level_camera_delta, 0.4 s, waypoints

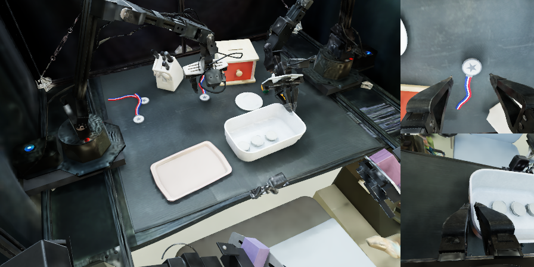R 296 608 671, 27 51 -81, -88 -20 -42, 5. L 17 637 817, 1 100 2, -95 1 -30, 59. Camera 680, 0 73 68, 100 0 0

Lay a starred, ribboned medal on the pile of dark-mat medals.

R500500500500500500496 L496533498499500501501
